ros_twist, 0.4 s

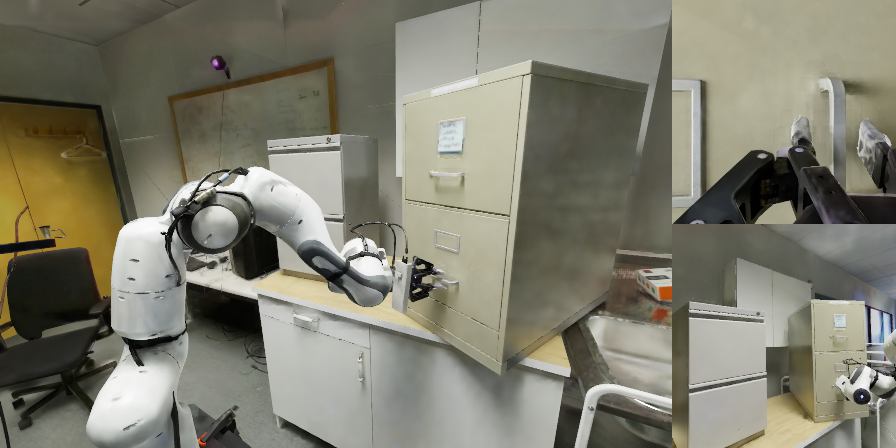R 653 -370 223, 70 -70 -15, -13 8 -99, 39. Camera -168 -561 608, 80 54 -24, 55 -83 -5

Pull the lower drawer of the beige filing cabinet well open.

twist: {linear: {x: 0.000, y: -0.001, z: -0.001}, angular: {x: 0.00, y: -0.01, z: 0.00}}
gripper: {position: 0.039}
